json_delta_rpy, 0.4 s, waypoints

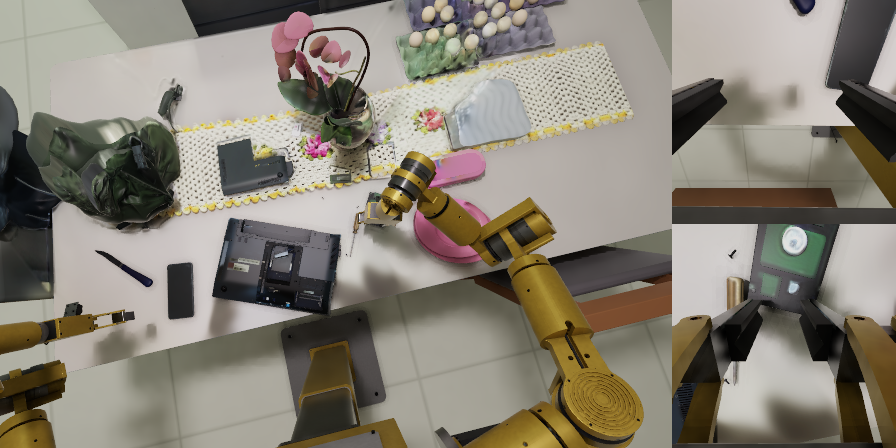R 468 -252 45, 8 -1 -100, -28 -96 -1, 34. L 350 484 133, 2 -2 -100, 2 -100 2, 91. Camera 300 -98 1052, 18 -4 -98, -22 -98 0

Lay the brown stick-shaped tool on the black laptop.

{"right": {"position": {"x": 5.1, "y": 50.2, "z": -3.7}, "rotation": {"roll": -1.5, "pitch": -2.8, "yaw": -8.2}, "grip": 0.39}, "left": {"position": {"x": 1.5, "y": 1.7, "z": 0.9}, "rotation": {"roll": 0.0, "pitch": -0.1, "yaw": 0.0}}}
